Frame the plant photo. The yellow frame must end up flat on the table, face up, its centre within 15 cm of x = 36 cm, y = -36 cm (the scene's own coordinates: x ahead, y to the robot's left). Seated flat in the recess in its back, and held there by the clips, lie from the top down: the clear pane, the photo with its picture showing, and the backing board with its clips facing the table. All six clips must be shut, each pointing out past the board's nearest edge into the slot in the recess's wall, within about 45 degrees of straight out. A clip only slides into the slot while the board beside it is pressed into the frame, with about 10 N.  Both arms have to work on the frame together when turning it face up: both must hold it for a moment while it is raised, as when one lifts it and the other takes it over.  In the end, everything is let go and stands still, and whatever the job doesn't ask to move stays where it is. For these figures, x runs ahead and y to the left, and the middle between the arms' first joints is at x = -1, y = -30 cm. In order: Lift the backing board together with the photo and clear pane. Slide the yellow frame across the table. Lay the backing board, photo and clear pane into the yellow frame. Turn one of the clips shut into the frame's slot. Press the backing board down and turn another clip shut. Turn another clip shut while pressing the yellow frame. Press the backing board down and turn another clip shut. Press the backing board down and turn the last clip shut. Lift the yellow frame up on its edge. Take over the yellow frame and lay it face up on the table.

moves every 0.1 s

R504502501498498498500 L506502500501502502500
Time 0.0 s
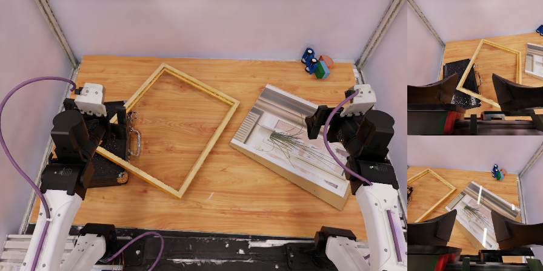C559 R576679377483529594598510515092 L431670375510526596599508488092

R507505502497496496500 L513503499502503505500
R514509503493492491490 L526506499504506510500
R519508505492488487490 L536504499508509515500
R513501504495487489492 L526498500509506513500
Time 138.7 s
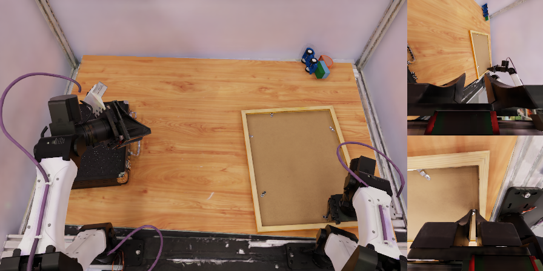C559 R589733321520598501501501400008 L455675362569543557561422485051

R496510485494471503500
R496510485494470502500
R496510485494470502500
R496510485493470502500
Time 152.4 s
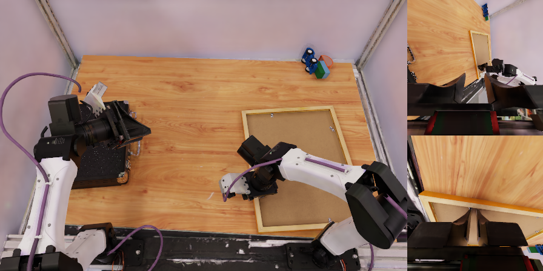C559 R537733339481598497476498597015 L455675362569543557561422485051

R509478507
R520478516499505502500
R529481522498511502500
R526487517498510502500
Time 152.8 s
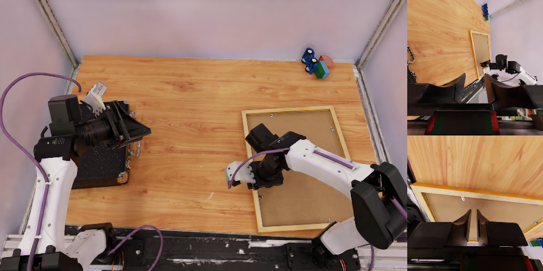C559 R543728346480598500484496599015 L455675362569543557561422485051

R526491517498511502500
R526494519498513502500
R522495517498511502500
R524496522498514502500
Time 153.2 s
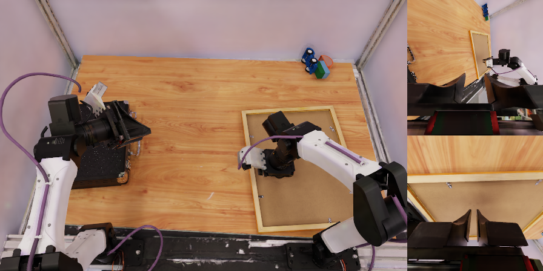C559 R551726352480598504499495600015 L455675362569543557561422485051

R525498522497515502500
R521499518497512502500
R525498521498515503505
R525498522498516503505
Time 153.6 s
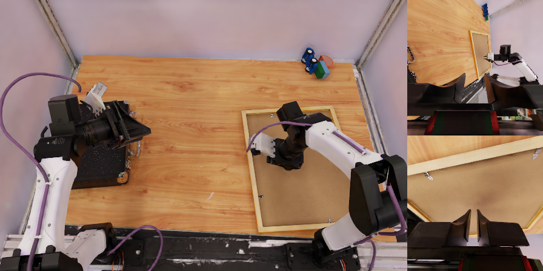C559 R559726360481598507514496599018 L455675362569543557561422485051

R520498519498514503500
R523498523498517503500
R524499524498518503500
R520498521499516503500
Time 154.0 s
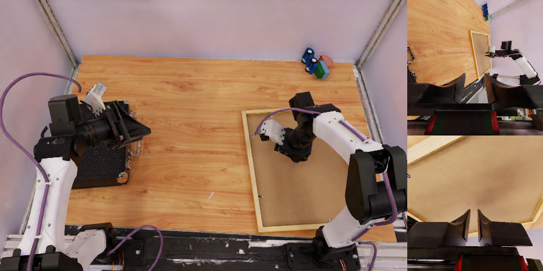C559 R567726368482598510530496595020 L455675362569543557561422485051

R524499523499518503500
R525498524499519503500
R520498523500516503500
R524498525500518503500
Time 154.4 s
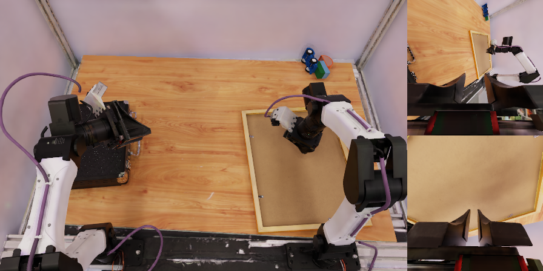C559 R574726375484598513546496589020 L455675362569543557561422485051

R526498525500519503500
R522498522500517503500
R525498524499518503500
R526499524499520503500
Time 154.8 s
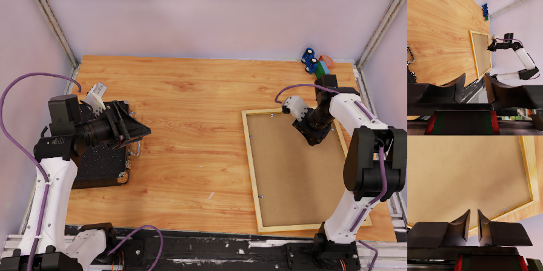C559 R581726382486598517559495581020 L455675362569543557561422485051

R522498521499517503500
R525499520499519503500
R527499520498520504500
R523498518499517504500
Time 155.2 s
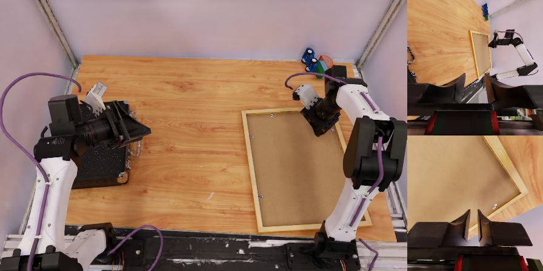C559 R590725392489597521573494568020 L455675362569543557561422485051

R525499519498518503500
R523499514498517503500
R522498517498517503500
R515500509498513503500
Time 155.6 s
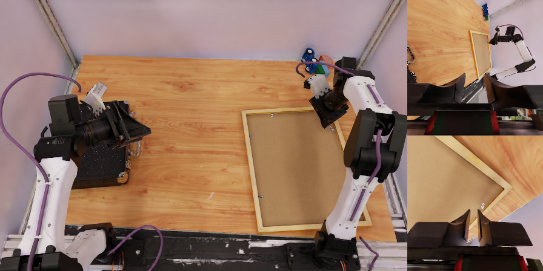C559 R597725400492597524583493556020 L455675362569543557561422485051

R514502505497512503500
R512503502497510503500
R512503505498510503500
R512503504498509503500
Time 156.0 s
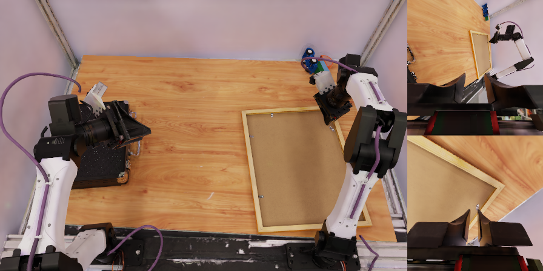C559 R600726402493597524587494549020 L455675362569543557561422485051

R511502502498508503500
R509501502498507503500
R507503500498505503500
R505506498498504503500
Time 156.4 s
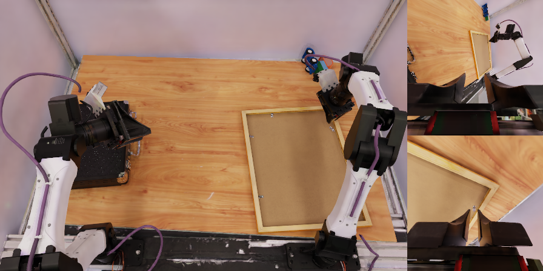C559 R602727405494597524590494544020 L455675362569543557561422485051

R504508496498503503500
R504506496499502503500
R504505496499502503500
R503504496499502503500
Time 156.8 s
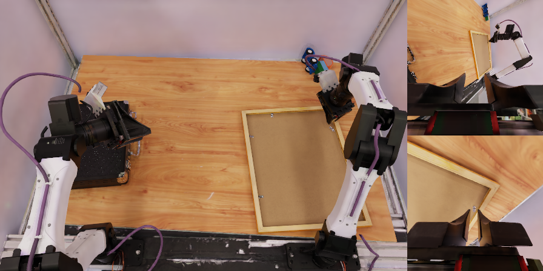C559 R602727404494597524590495543020 L455675362569543557561422485051

R503504496499501503500
R502504497
R502505496
R502504497
R499504497
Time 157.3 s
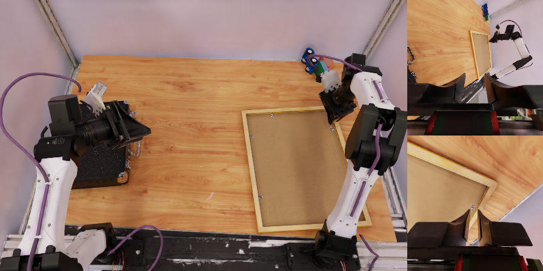C559 R604727404494597524591495541020 L455675362569543557561422485051

R497504498
R497503498
R498502499
hold
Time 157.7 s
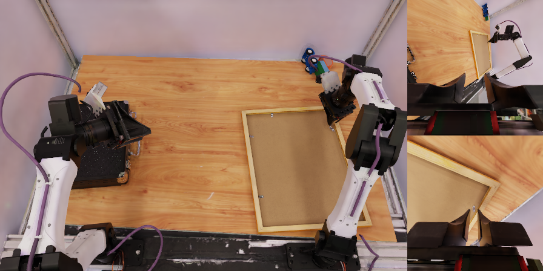C559 R603728404492597523591498541020 L455675362569543557561422485051

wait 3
R499503499
R497506499499501500500
R497507499498501500500
R498507501
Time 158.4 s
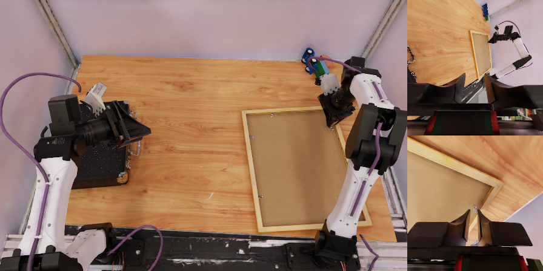C559 R603730402491597521591499541020 L455675362569543557561422485051

R499507501498501500500
R500505502
R499506501
R499505501499501500500
